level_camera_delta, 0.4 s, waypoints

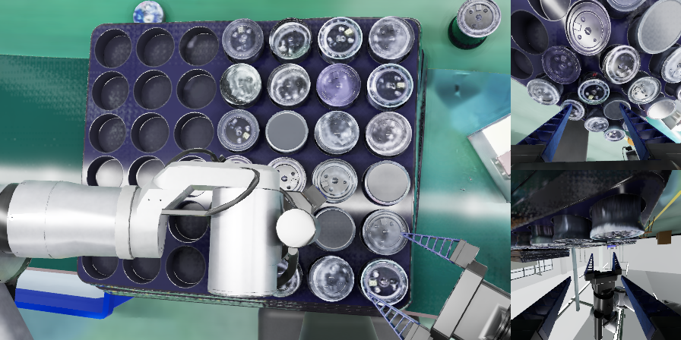R 83 689 -91, -83 31 46, -50 -3 -87, 96. L -70 719 -41, 1 100 -2, 76 1 66, 92. Camera 901, -16 98 7, 99 16 0

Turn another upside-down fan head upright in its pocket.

R500500500500500500499 L552501499499499498501
